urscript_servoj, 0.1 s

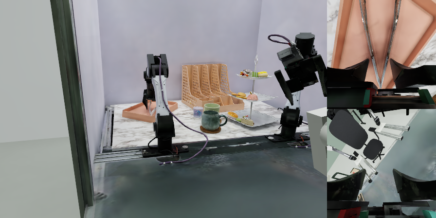R joints 140 61 62 -21 -5 27, -282 -91 297, -76 56 -34, 65 61 -45, 88. L joints -3 127 103 -34 8 11, 523 272 42, 49 -15 -86, -28 -96 1, 69. Camera -875 492 478, 93 -19 -30, -20 -98 0
servoj([2.4452, 1.0691, 1.0815, -0.3605, -0.0842, 0.4638]) # right
rq_move(0) # right
servoj([-0.0539, 2.2233, 1.7924, -0.5981, 0.1345, 0.1978]) # left
rq_move(56) # left

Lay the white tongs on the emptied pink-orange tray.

servoj([-0.0546, 2.2267, 1.8022, -0.5969, 0.1330, 0.1965]) # left
rq_move(53) # left
